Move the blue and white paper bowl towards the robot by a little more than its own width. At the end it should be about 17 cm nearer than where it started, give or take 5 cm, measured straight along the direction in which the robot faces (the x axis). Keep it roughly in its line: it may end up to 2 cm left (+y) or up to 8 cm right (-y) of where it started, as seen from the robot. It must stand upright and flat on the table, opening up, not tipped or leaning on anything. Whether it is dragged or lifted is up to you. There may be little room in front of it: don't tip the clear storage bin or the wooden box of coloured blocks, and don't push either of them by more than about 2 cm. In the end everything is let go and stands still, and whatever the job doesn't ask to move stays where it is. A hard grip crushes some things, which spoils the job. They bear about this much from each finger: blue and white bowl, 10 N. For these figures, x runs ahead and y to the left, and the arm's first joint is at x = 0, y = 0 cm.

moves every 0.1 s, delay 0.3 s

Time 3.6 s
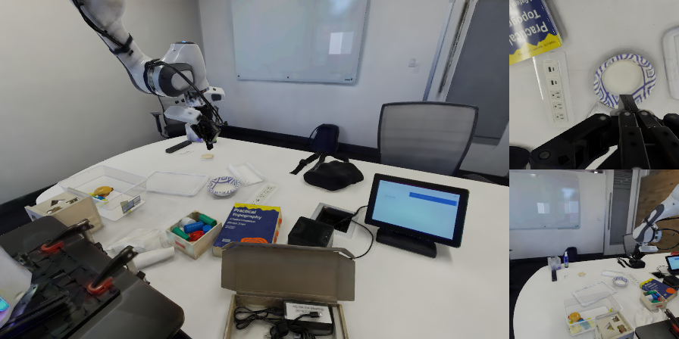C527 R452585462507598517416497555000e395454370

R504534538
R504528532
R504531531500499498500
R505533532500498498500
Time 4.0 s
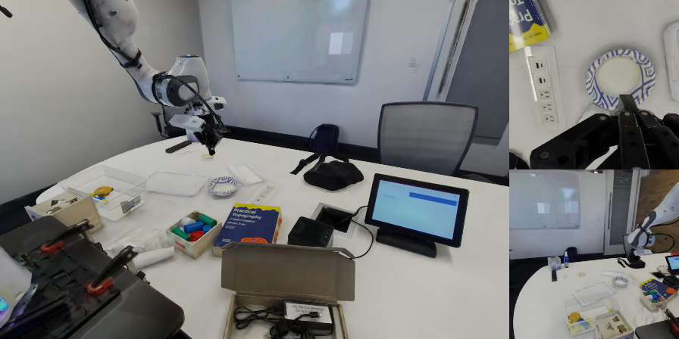C527 R452595470507599516415498553000e397463379

R505536534
R505530529
R506531526500499498500
R506529524
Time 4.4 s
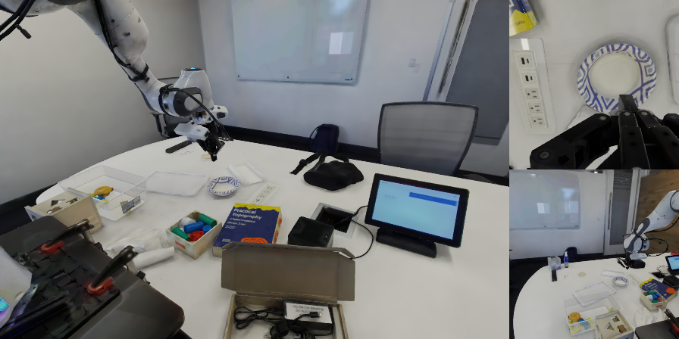C527 R452604476507599515414498551000e399471385

R506526522
R506524520
R505520518
R505513515
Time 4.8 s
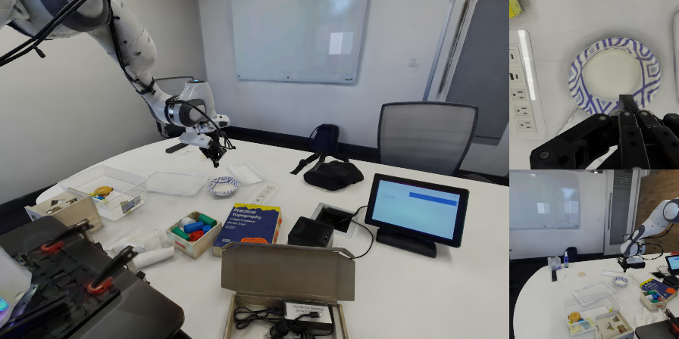C527 R452613481508599515414499550000e400481389

R504510513
R504507511
R503507510
R503507509
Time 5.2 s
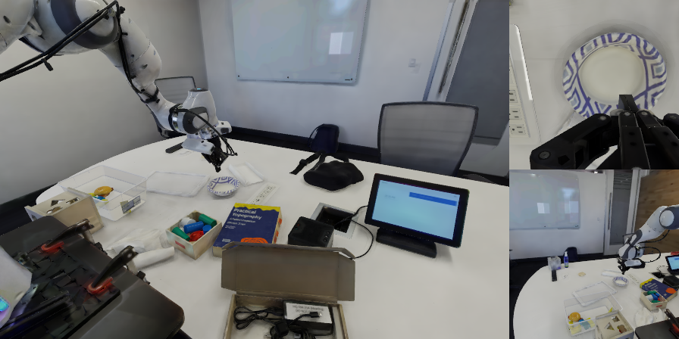C527 R453619484508599515414499550000e401487392

R503508508
R503508508
R503506507
R502503506
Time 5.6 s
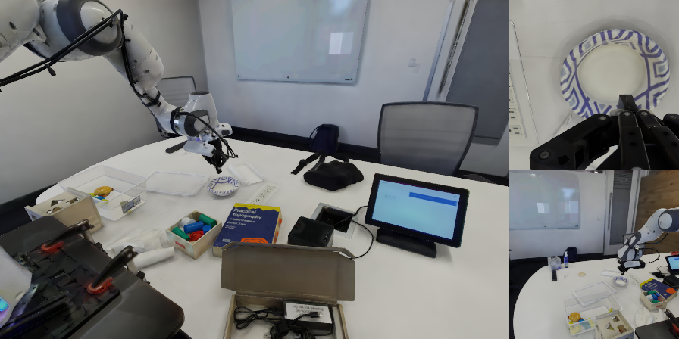C527 R453622485508599515414500550000e401490393

R502500505
R502498505
R502497505
R502498505
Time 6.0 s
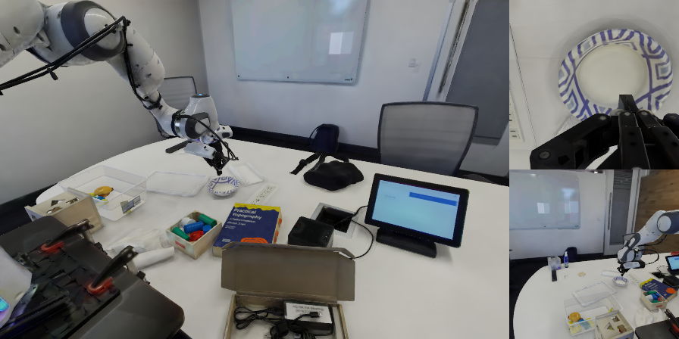C527 R453624486508599515414500550000e402492393

R502498503
R501500502
hold
hold
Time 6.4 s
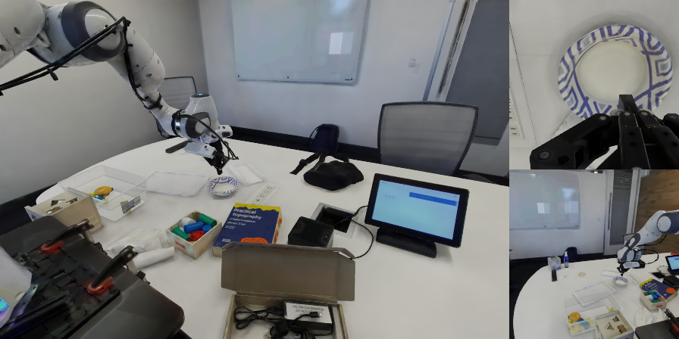C527 R454623487509598515414500551000e402492393

hold
hold
hold
hold
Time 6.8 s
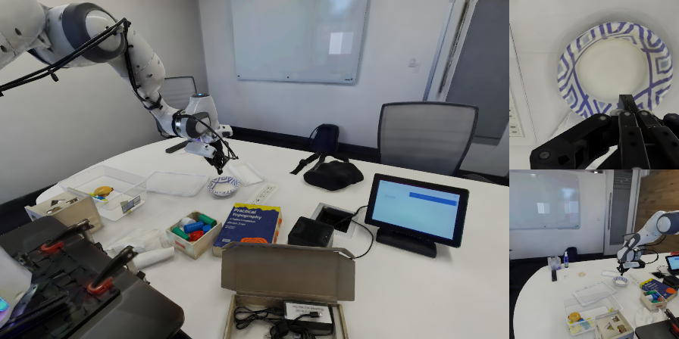C527 R454624487509598515414500551000e402493394

hold
hold
hold
hold
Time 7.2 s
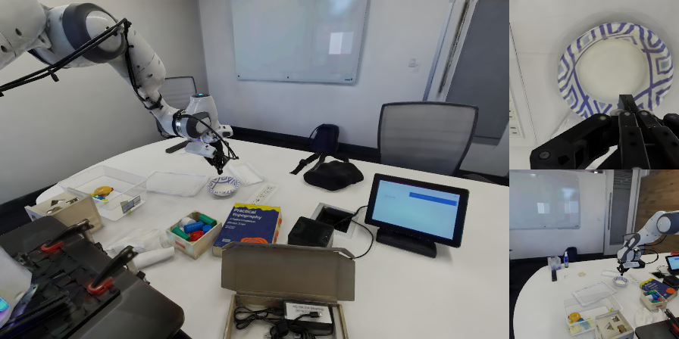C527 R454624487509598515414500551000e402494394

R500510499
R501520499
R501533498
R502542499500499500500
R501542496
R499538493
R496525488502499498500
R493513483503499498500
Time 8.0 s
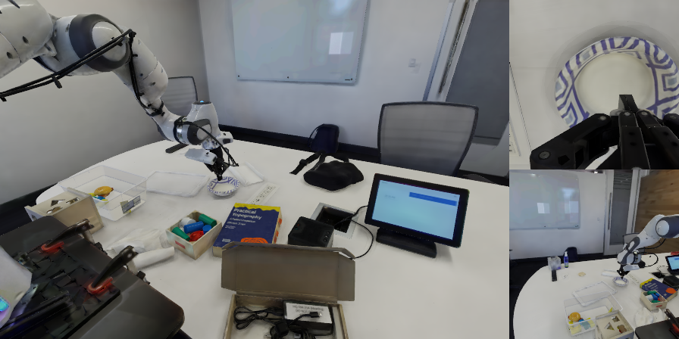C527 R453635484507599512414500551000e403499395

R490503478502498498500
R487498472
R484493465
R482489460
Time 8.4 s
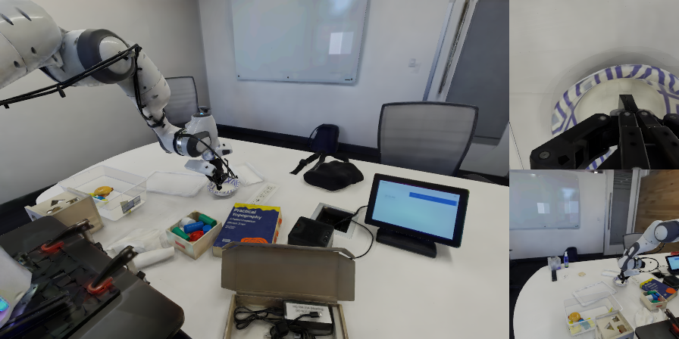C527 R452642481508599513414500551000e403502395

R479487456
R478486452
R477486450
R478486449
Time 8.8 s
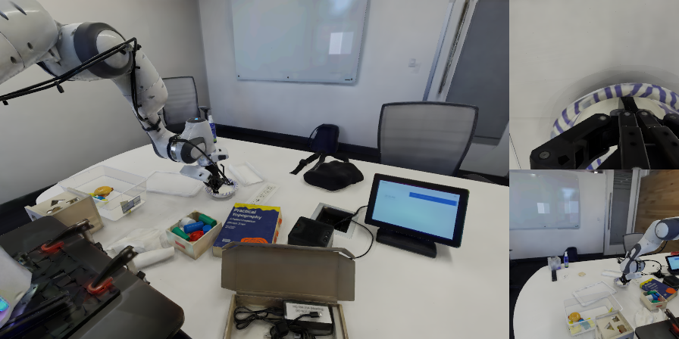C527 R448643473508599514414500551000e403498394

R478486449
R479486449
R480485451
R483485455
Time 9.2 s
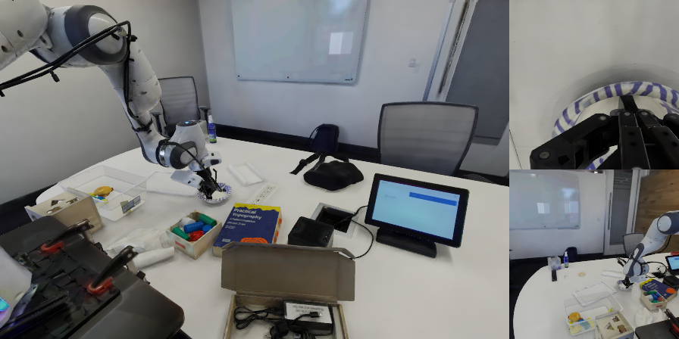C527 R442643462508599514414500551000e402491393

R486485460
R491485471
R493486475
R495487478
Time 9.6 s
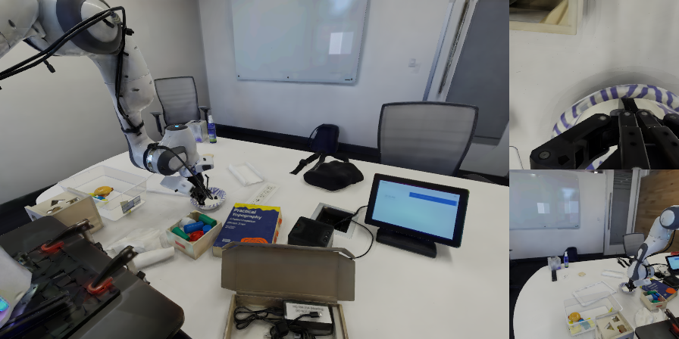C527 R437643452508599513414500551000e402487391

R495488478
R496488479
R499490485
R502491491
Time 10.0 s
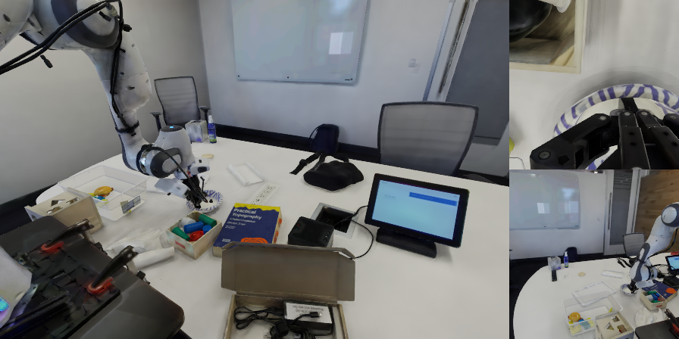C527 R434642448508599513414500551000e402484390

R504491494
R505491496
R505491498
R505491498
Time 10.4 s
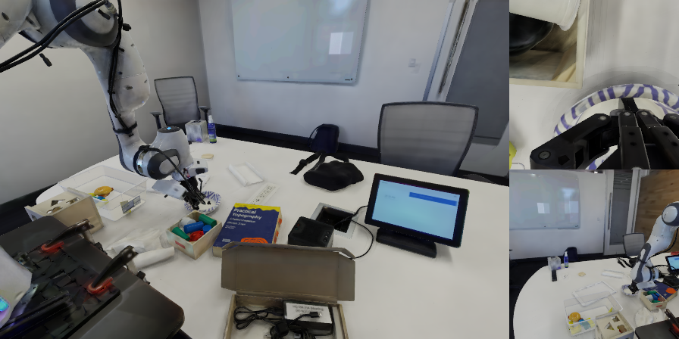C527 R434643446508599513414500551000e402483390

R505491497
R505492497
R505492496
R504492496
R503494495
R501496494
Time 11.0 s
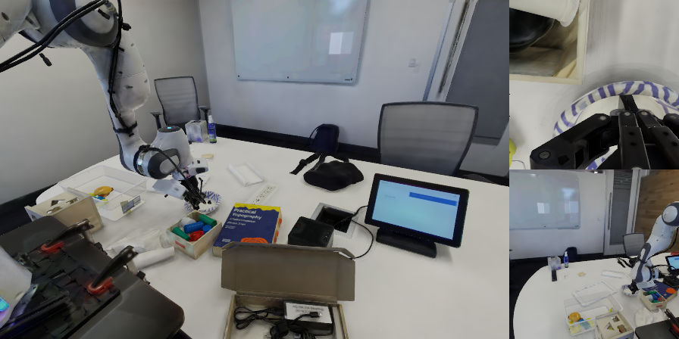C527 R434642447508599514413500550000e402483390

R499498495
R499499497
hold
hold
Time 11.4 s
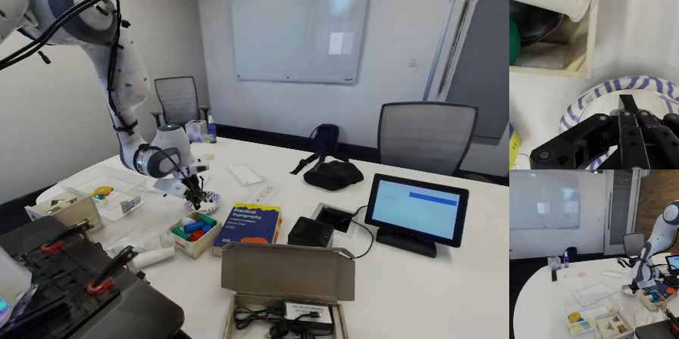C527 R435640446509599514413500550000e403482389

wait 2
R500490503
R501478504
R501458505500500500540
R501441503499500501540
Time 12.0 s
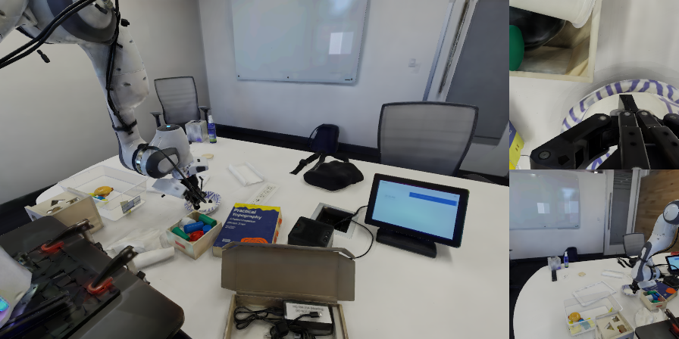C527 R435640445509599514413500550000e402480388

R500429500498500501540
R499423497498500501540
R497433494497500501540
R495447492497501501540
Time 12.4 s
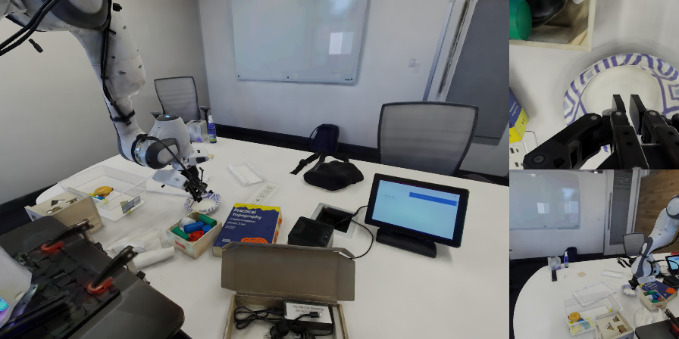C527 R437627449509598517413500550021e400472384

R495469491497501501540
R496486492497501501539
R497498493497501501530
R499502495497501501521
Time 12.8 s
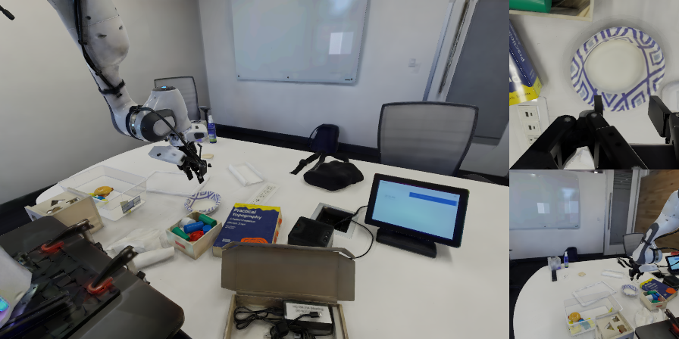C527 R437608449509598517413500549058e396460377

R500503497498501501512
R501502499
hold
hold
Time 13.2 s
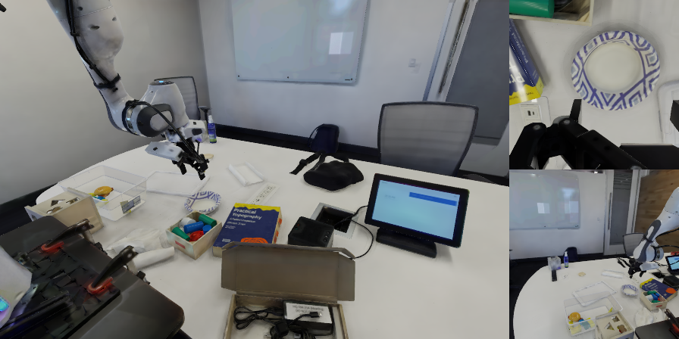C527 R436607448509598516413499549088e394457375

R501500502
R501500503
R501500503
R501500503
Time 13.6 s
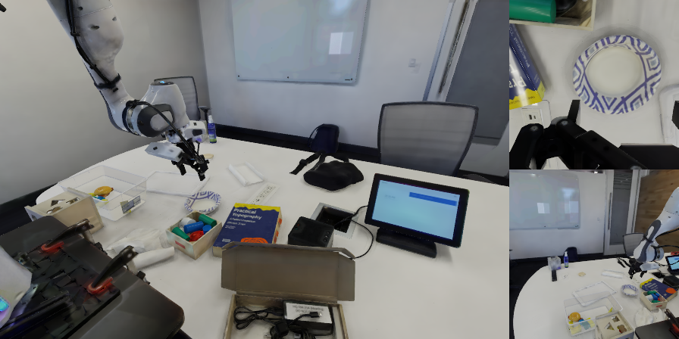C527 R436608447508599515413500550088e394457375

R501500502
hold
hold
hold
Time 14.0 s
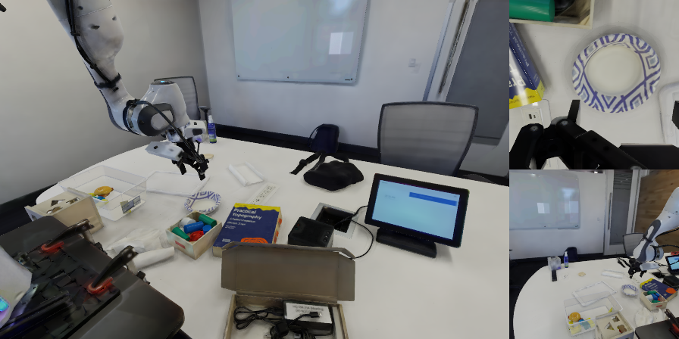C527 R436607448508599515413499550088e394457375

hold
hold
hold
hold
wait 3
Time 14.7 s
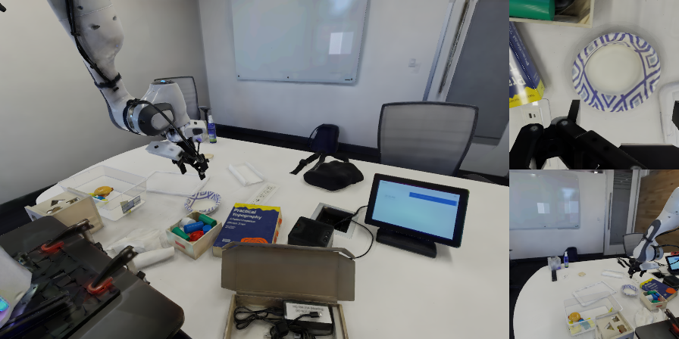C527 R436607448508599515413499550088e394457375

hold
hold
hold
hold
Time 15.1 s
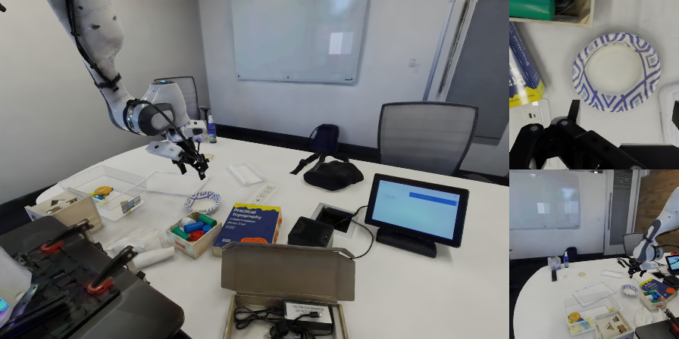C527 R436607448508599515413500550088e394457375

hold
hold
hold
hold
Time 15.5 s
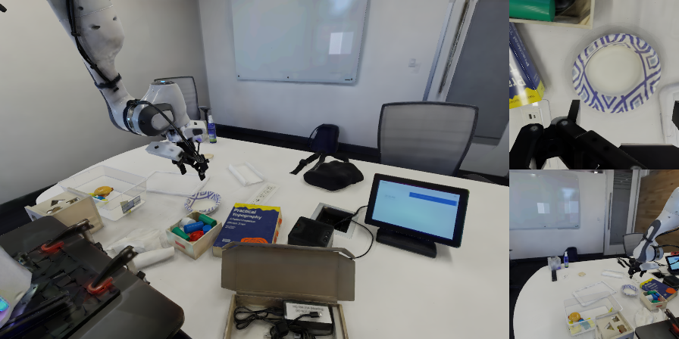C527 R436608448508599515413500550088e394458375

hold
hold
hold
hold
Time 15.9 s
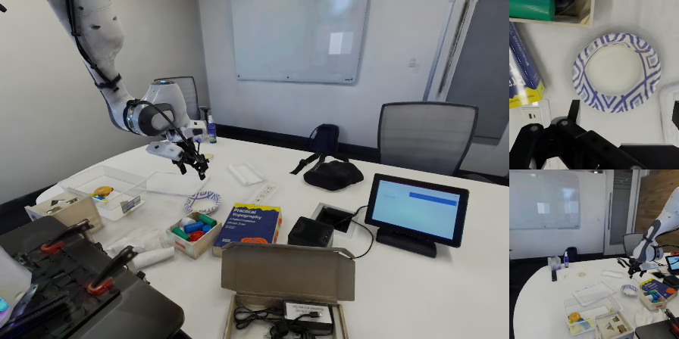C527 R436608448508599515413500550088e394458375

done
